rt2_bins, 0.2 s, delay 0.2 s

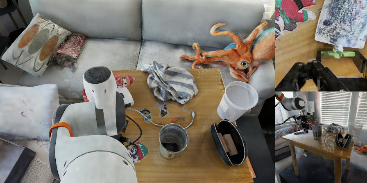R 446 198 10, 0 -2 -100, 8 100 -2, 60. Camera 143 24 800, 53 13 -84, 25 -97 1

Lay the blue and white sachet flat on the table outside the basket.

0 128 128 128 128 128 128 196
